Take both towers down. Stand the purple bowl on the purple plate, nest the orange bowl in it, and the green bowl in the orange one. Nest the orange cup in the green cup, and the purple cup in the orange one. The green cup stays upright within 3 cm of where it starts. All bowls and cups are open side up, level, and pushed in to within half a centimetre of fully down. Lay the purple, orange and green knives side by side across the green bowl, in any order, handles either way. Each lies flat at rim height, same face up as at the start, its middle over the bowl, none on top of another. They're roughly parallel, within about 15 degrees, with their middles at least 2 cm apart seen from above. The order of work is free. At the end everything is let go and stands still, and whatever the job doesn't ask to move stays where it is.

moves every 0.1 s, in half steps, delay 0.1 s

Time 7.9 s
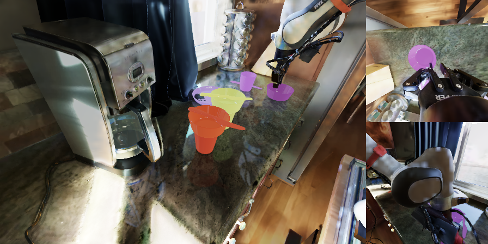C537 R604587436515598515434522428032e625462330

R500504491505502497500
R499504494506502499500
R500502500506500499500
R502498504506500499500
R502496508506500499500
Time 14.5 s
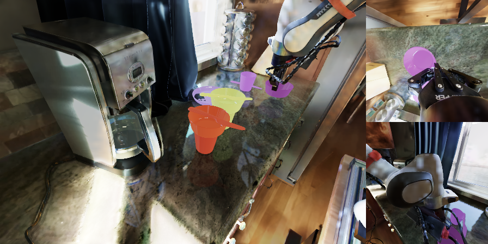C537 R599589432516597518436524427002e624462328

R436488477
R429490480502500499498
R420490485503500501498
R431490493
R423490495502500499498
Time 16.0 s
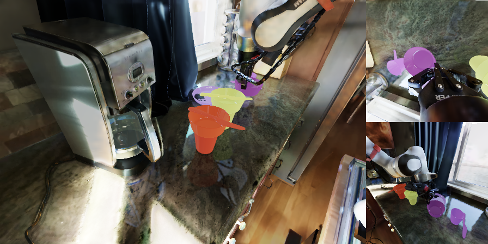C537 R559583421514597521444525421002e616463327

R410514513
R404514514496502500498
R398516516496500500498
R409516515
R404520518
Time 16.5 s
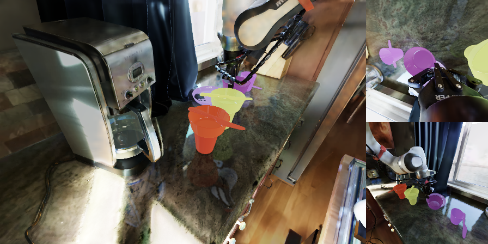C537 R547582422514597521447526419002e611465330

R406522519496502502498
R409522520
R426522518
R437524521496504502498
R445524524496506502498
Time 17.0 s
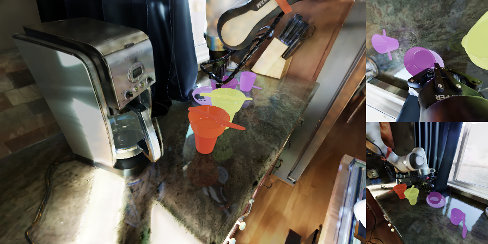C537 R535583423514597522449526418002e605468335

R449524524496506502498
R451524523496504502498
R454524519496504502498
R455524517496504502498
R456524516496504502498
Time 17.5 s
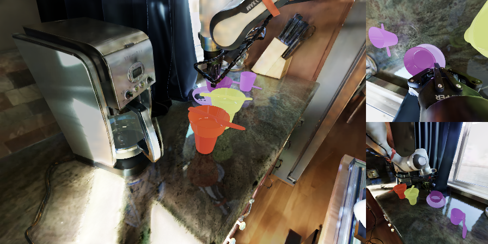C537 R531584427514597522449526418002e602471338

R458524515
R462522513
R466522508496504502498
R471520506496504502498
R472518503496504502498
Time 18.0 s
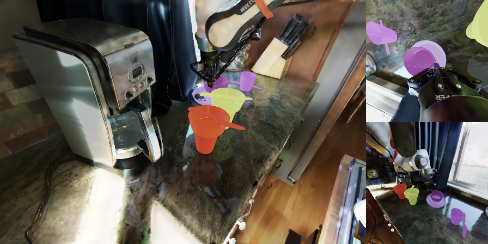C537 R528585429514597522449526418002e600473340

R474518502496504502498
R476518501496504502498
R479516502
R486514503
R493506504
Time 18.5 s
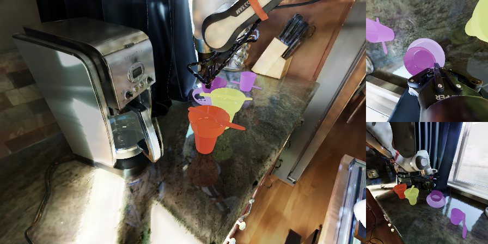C537 R525587429513597521448524418002e598475341

hold
R504496503
R504496500
R504496498
R503498496
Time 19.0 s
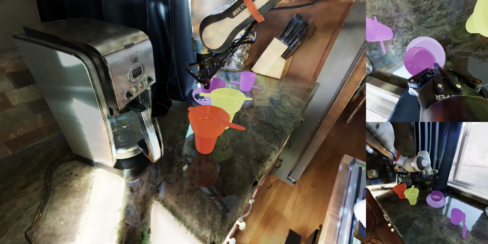C537 R525587430513597520447524418002e597476342

R503498496
R503498496
R504498495
R505498497
R504498495
R504498495
R503498496
R503498496
R503498496
R503498496
R503500496
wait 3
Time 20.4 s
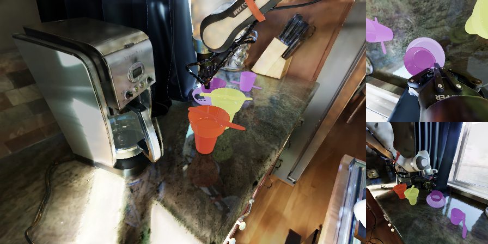C537 R525587429513597520448524418002e598475341

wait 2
R499514503
R497524504
R496530505
R495532507
R491534509
R490534512
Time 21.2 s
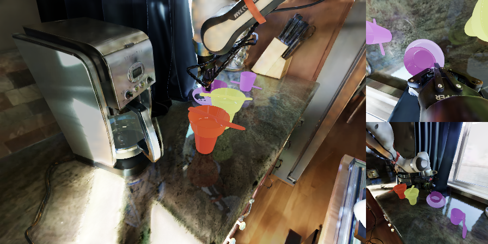C537 R526589428514597519448524418002e597475342

R489534514
R489534514
R490534516
R490528516
R490520516
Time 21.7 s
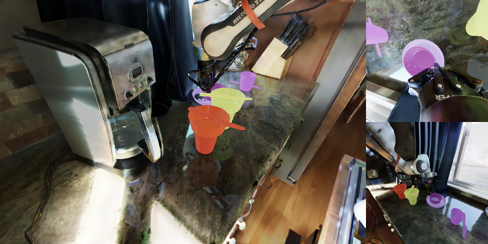C537 R526593427514597519447523418002e597476343

R489516514
R489512514
R489512514
R489512514
R491512514
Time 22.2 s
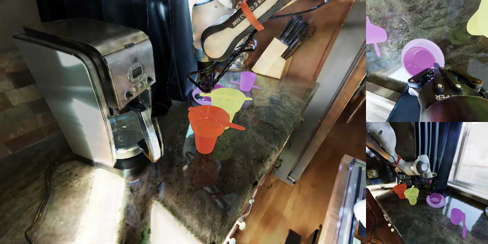C537 R526594428513597519447523418002e596477343

R493508513
R495504512
R496500509
R496500506
R498500505
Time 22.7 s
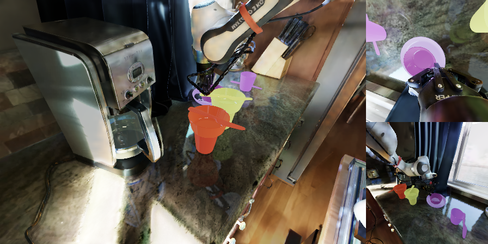C537 R525595429513597521447524418002e595478344

hold
hold
hold
hold
hold
R501498497499500498530
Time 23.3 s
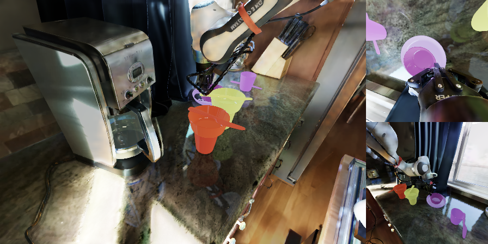C537 R525595430513597521447524418002e595478344

R503498496499500498530
R504498498499500498528
R504498498499500498518
R502474495497500499509
R497450490
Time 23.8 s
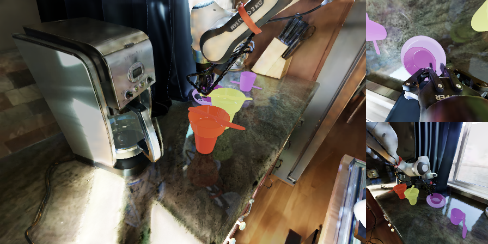C537 R525595430513597521447524418032e595478344

R496420479496502502500
R498398465496502505500
R499392442492504506500
R503394422490504507500
R503408402488506508500
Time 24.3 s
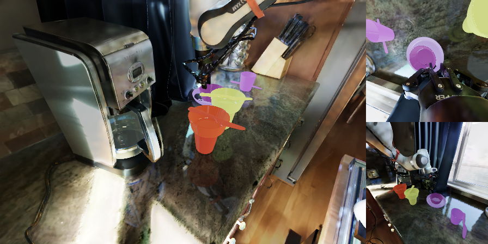C537 R523580427514597520446524420032e599474339

R508424388487506509500
R510442380487506509500
R514452378488508511500
R516466400489506510500
R518472399488506508500
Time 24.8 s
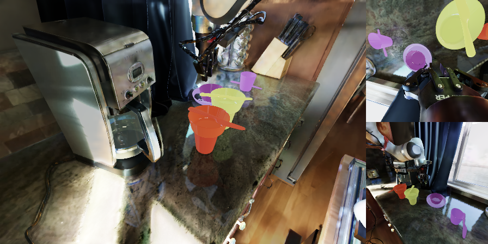C537 R522569413511598515443519420032e604467331

R519474396488508508500
R515480407490508507500
R514480401491508509500
R515480393489508510500
R517484406490506507500
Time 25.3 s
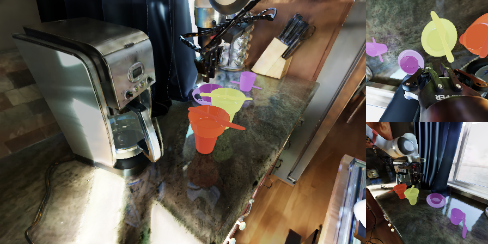C537 R522564397508599511439513422032e610463324

R516484400490506507500
R516484395491508509500
R515488407491506509500
R517490401491506509500
R517492397491508509500
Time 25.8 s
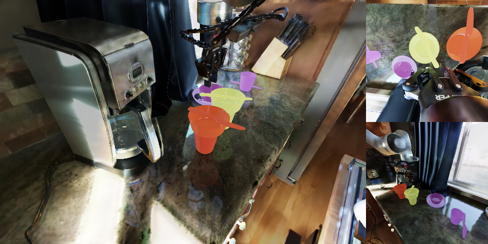C537 R521562384506600507437509423032e615461318

R516494409492508506500
R515496407493506508500
R516498409493506508500
R516500413493506508500
R515500434495506507500
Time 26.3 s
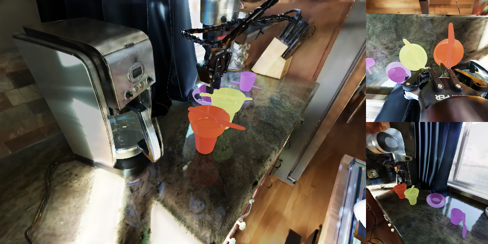C537 R522561370504600504435505424032e619459312

R514504444495504507500
R513506451495504507500
R509510452495504507500
R508510455496504506500
R506508459497504508500
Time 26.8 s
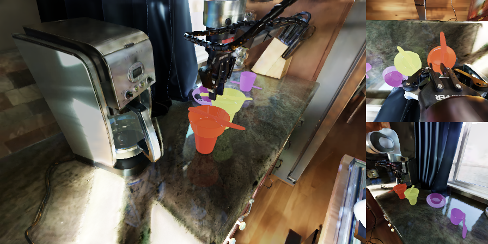C537 R523562362504600501434504425032e622459309

R506506463497504508500
R507506465497504508500
R507506465497504508500
R506506468497504508500
R505504475497504508500
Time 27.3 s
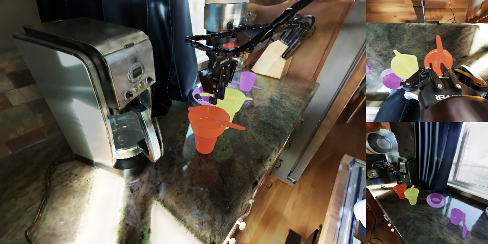C537 R523563358504600501434503425032e623458308

R505502479497504508500
R505502484499504507500
R505502484499504507500
R505502484499502507500
R507502487498502505500
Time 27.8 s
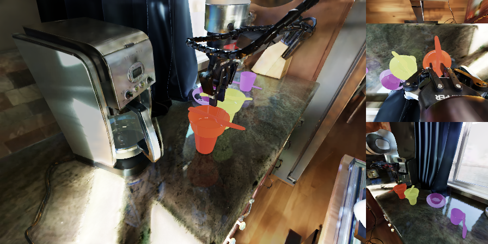C537 R522563357502600500433502426032e624458307

R507500492
R505498497
hold
hold
R497502504
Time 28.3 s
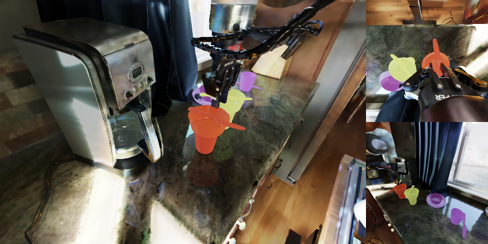C537 R524563355500600500432500427032e626458305

R497502504
R496502502
R496502502
R496502502
R496502502
R496502502
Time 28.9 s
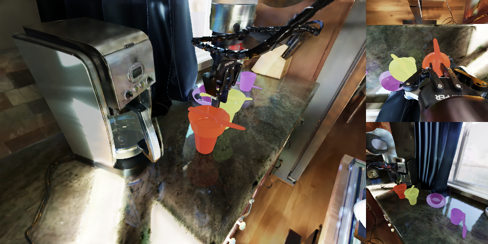C537 R524563355500600500432500427032e626458305

R496502502
R496502502
R496500502
R496500500
R496498500
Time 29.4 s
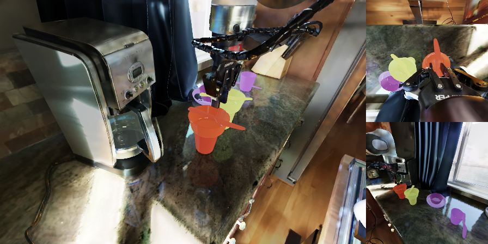C537 R524564355500600500432500426032e626458305

R496498500
R496498502
hold
hold
hold
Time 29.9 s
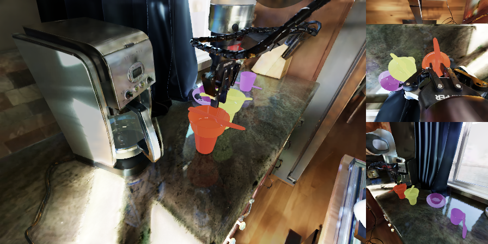C537 R523563355500600500432500426032e625458306

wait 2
R492502502500498500500
R484506504
R484520504
R486530503
R492528502
R496526502
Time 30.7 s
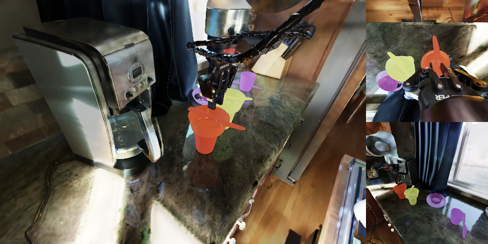C537 R521566356500600499433499426032e623458307

R498524501
R501522502
R503522501
R504524500
R506526499
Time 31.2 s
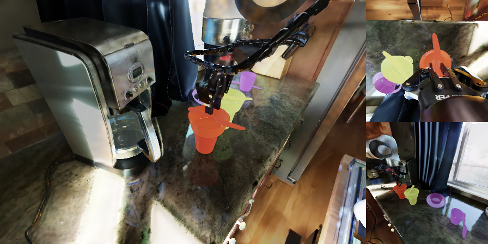C537 R520569356500600498433499426032e621459309

R509522500
R509516500
R509510500
R509506500
R509506500
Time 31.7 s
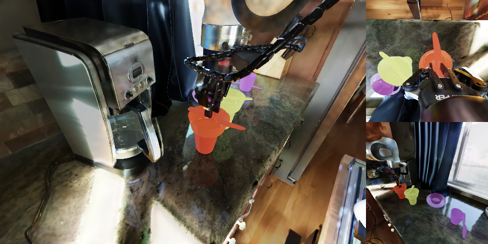C537 R520572356500600498433499426032e620459310

R509504500
R510502502
R508498503
R506496504
R505494502
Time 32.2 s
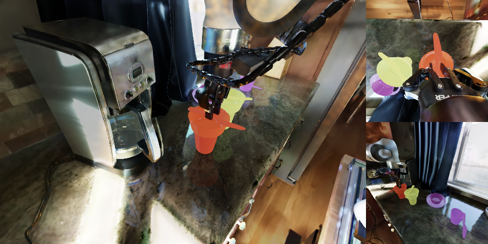C537 R520573356500600499433499425032e620459310

R503494501
R502496499
hold
hold
hold
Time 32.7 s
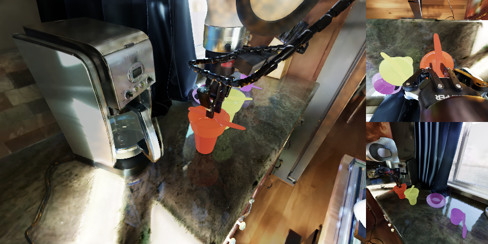C537 R521572356500600500433500426032e621459309

hold
hold
R500500500500498500468
R500500500500498500468
R500500500500498500471
